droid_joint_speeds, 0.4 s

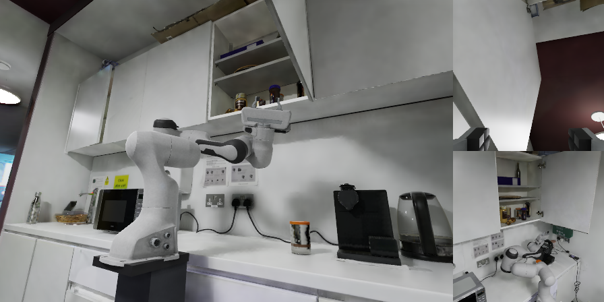R joints -114 -70 78 -148 -83 94 139, 246 -282 585, -42 -29 86, -22 95 21, 67. Camera -517 -570 158, 82 51 25, 52 -85 3

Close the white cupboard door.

[-0.56, 0.10, -0.02, 0.21, -0.17, 0.15, 0.10, 0.13]
